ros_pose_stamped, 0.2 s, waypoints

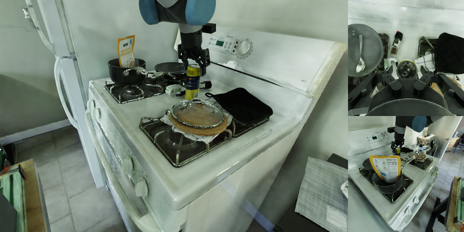R 710 142 126, 26 2 -96, 8 -100 0, 85. Camera 248 -356 330, 51 68 -53, 82 -58 4
pose: {position: {x: 0.7105, y: 0.1420, z: 0.1256}, orientation: {x: -0.990, y: -0.042, z: -0.132, w: 0.005}}
gripper: {position: 0.0847}

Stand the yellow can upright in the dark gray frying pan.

pose: {position: {x: 0.7104, y: 0.1420, z: 0.1178}, orientation: {x: -0.991, y: -0.041, z: -0.130, w: 0.005}}
gripper: {position: 0.0848}
